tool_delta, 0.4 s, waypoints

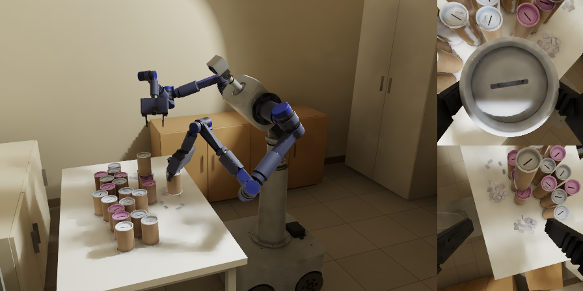R -355 626 2051, 3 91 -42, -100 -1 -9, 82. L -206 736 1622, -38 89 26, 42 -9 91, 70. Base. Camera 949, 0 34 94, 100 0 0

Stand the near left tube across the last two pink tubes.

R500500500500500500501 L633552572498497513487 B500500500
